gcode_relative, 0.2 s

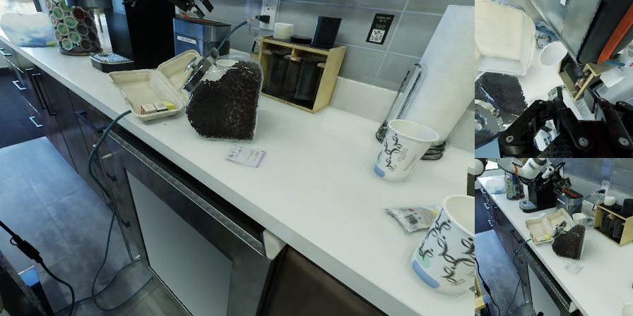R 782 -37 259, 38 -63 -68, 89 5 44, 40. Camera 204 -677 303, 65 51 -57, 66 -75 8

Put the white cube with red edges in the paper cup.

G91 G1 X-17.3 Y-6.6 Z-6.4 A0.8 B1.7 C4.4 S39.9
